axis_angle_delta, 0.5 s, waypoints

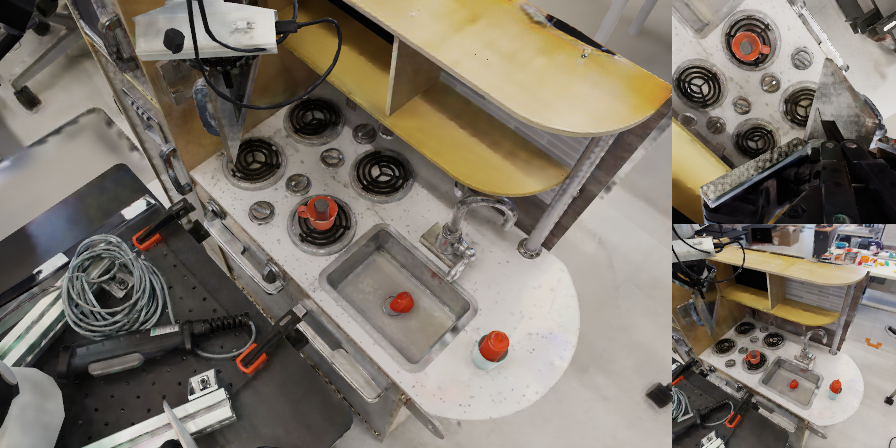R 468 119 394, 5 7 -100, -82 58 0, 0. Camera 242 -355 897, 33 38 -87, 76 -65 0

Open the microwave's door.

position: 0.2 0.2 -0.1; rotation: 0.95 -0.17 0.27 1.0; gripper: 0.0
